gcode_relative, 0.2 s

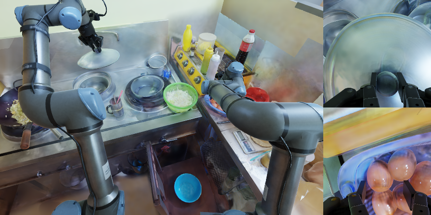R 745 -380 65, 22 9 -97, 4 -100 -8, 55. L 772 366 392, 24 -4 -97, -17 -99 0, 30. Camera -72 -43 859, 67 3 -74, 5 -100 0

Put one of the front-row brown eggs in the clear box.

T1 G91 G1 X-0.3 Y0.0 Z-1.2 A0.0 B0.0 C0.0 S54.6
T2 G91 G1 X0.0 Y0.0 Z0.0 A0.0 B0.0 C0.0 S0.3
